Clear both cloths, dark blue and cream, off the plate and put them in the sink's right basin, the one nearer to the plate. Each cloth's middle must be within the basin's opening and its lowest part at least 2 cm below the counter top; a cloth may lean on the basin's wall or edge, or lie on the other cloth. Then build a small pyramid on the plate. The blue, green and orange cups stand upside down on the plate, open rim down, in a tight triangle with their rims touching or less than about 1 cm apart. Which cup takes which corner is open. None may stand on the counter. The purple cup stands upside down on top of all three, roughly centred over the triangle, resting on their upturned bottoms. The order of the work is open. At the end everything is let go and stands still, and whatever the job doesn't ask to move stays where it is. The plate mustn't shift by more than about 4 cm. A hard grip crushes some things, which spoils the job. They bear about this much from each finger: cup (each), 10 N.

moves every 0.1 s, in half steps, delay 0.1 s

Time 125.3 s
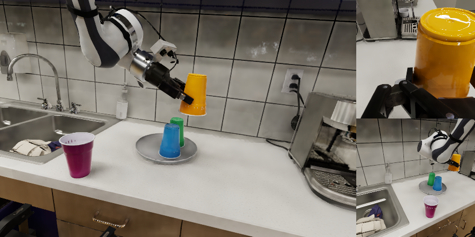C517 R515528386587543477474502403076e447426306

R442490536495506496500
R440492540495506496500
R438496541495508496500
R429498545495508496500
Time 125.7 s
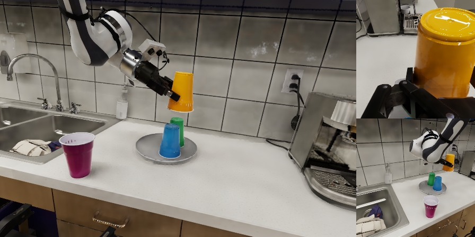C517 R505528393587543476473501404076e446429311

R441498538495506496500
R438504541496506495500
R436508542496508495500
R430510547496508495500
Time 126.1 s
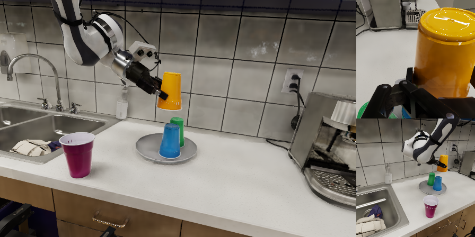C517 R496529400587543475473500404076e444433317

R441508538498508494500
R441514541498510494500e473550555
R440520544499510496500e470558557
R437524549501510494500
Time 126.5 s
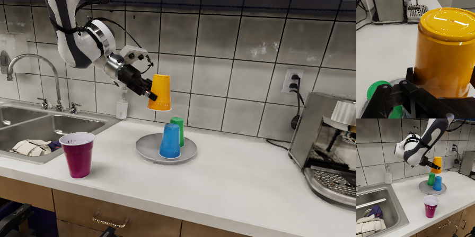C517 R486533406586543474472499404076e442439324

R450518540500510493500
R454528539500510493500
R456538542500512493500
R454546546501512492500
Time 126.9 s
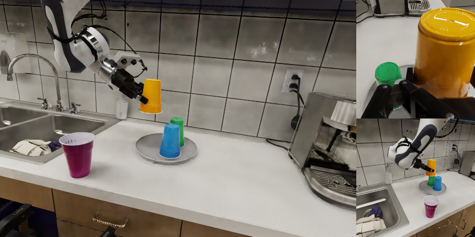C517 R478538413586544473471498404076e438447331

R463536537501512492500
R471546534501512492500
R478556531501512492500
R482566533502512493500
